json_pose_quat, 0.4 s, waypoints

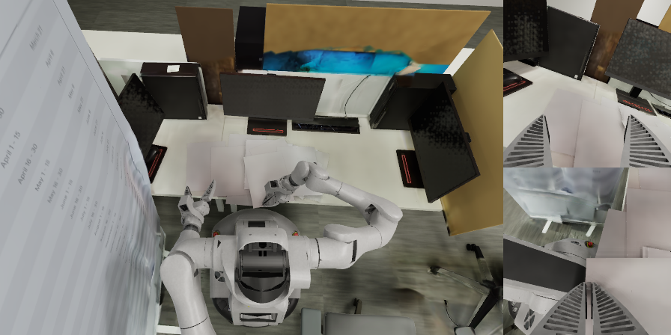R 333 -43 32, -9 46 -88, 98 19 0, 7. L 362 252 179, 94 -2 -35, 10 -94 32, 119. Camera -174 34 1308, 49 -1 -87, 0 -100 1
{"right": {"position": [0.333, -0.043, 0.032], "rotation": [0.186, -0.619, -0.747, -0.155], "gripper": 0.007}, "left": {"position": [0.362, 0.252, 0.179], "rotation": [0.103, 0.811, 0.133, 0.561], "gripper": 0.119}}

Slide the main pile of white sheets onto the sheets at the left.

{"right": {"position": [0.338, -0.041, 0.055], "gripper": 0.000}, "left": {"gripper": 0.120}}
